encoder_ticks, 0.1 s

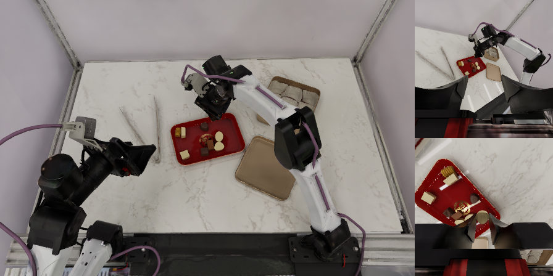R joints 33 136 125 -54 -10 -28, 436 11 76, 23 39 -89, 90 -44 4, 30. L joints -12 23 45 -30 18 -28, 183 194 312, 85 -51 -13, -39 -77 50, 87. Camera -169 7 955, 50 3 -86, 0 -100 -3
2429,3601,3466,1438,1932,1732,30,1908,2310,2560,1709,2251,1735,87

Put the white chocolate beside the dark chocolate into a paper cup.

2394,3528,3457,1400,1916,1694,16,1908,2310,2560,1709,2251,1735,87
